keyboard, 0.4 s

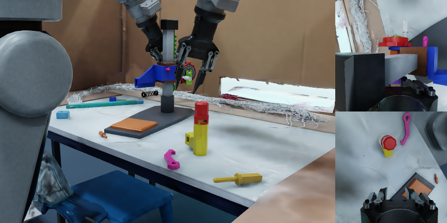R 44 142 815, -26 94 21, -96 -22 -18, 43. L 19 139 1123, 45 86 26, -74 52 -44, 20. Camera 272, 0 24 97, 100 -1 0

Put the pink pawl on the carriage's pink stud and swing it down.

R> a24 f24 s94 k25 l12 L> x20
